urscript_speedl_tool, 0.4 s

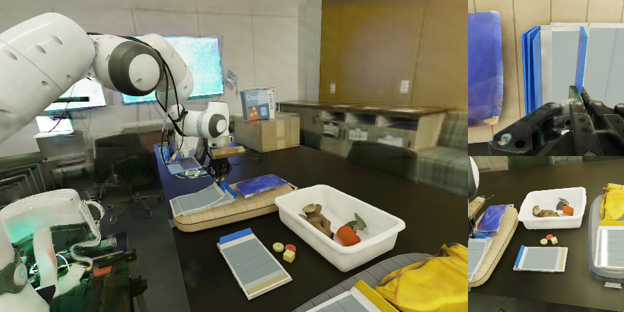R -90 404 923, -6 100 0, -92 -5 -39, 4. Camera 546, -2 29 96, 100 7 0

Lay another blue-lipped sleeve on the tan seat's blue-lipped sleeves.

speedl(in_tool([-0.001, -0.030, 0.026, 0.03, 0.01, 0.00]), a=5)
rq_move(255)
